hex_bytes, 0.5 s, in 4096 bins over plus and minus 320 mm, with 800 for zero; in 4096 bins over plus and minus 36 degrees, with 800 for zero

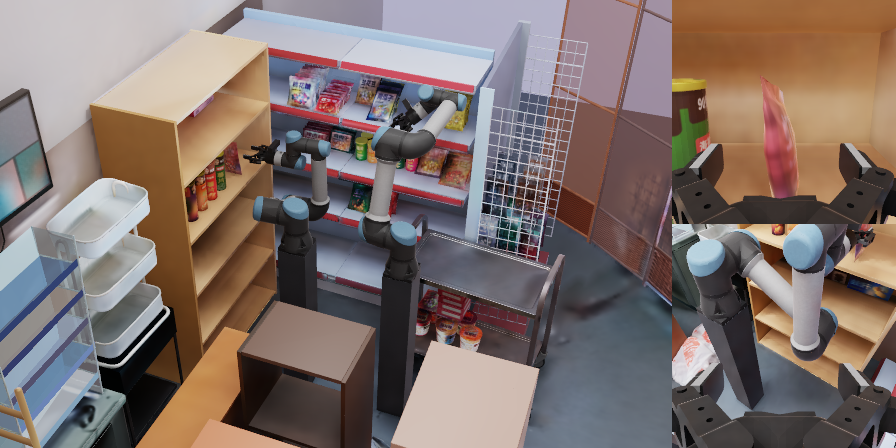R 265 1994 3492, -78 60 -18, -22 0 97, 85. L -438 2161 3597, -93 0 37, 37 0 93, 85. Camera 2003, 0 59 81, 100 0 0

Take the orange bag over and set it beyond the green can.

done
